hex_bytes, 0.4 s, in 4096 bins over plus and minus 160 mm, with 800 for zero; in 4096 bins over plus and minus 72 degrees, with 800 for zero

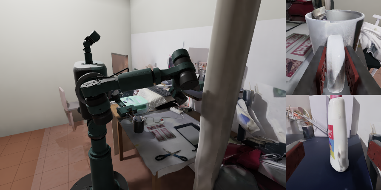R 385 246 931, 80 0 61, 61 1 -80, 67. L -70 575 1035, 57 22 -79, -81 -1 -59, 16. Camera 680, 0 34 94, 100 0 0

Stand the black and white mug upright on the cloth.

8008008008008008003D36F380983B800800800FFF
